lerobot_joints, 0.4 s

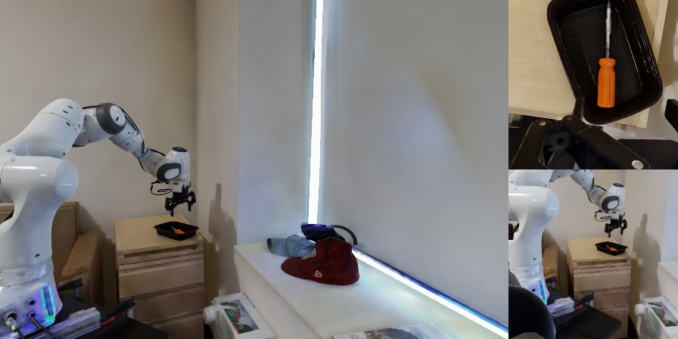R joints 29 52 -23 -81 45 143 99, 778 186 124, 27 23 -94, 88 -45 14, 89. Camera -380 -812 525, 88 45 -12, 46 -89 2
{"j1.pos": 29.3, "j2.pos": 52.5, "j3.pos": -22.7, "j4.pos": -80.7, "j5.pos": 44.8, "j6.pos": 142.5, "j7.pos": 98.5, "grip.pos": 100}

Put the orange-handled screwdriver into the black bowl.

{"j1.pos": 30.7, "j2.pos": 48.5, "j3.pos": -23.3, "j4.pos": -87.1, "j5.pos": 44.5, "j6.pos": 143.1, "j7.pos": 98.1, "grip.pos": 100}
